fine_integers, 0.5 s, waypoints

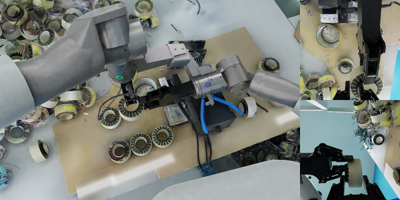R 345 -13 192, 0 100 0, 0 0 -100, 38. L 370 19 204, 0 0 -100, -100 0 0, 17. Camera 107 50 832, 35 -12 -93, -33 -95 0
34491,-1310,19246,-15686,15,52,3798,36960,1873,20406,22185,-22179,-10,1702

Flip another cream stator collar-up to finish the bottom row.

34550,-1466,19225,-15694,25,45,5164,37003,1888,20410,22185,-22182,-9,0
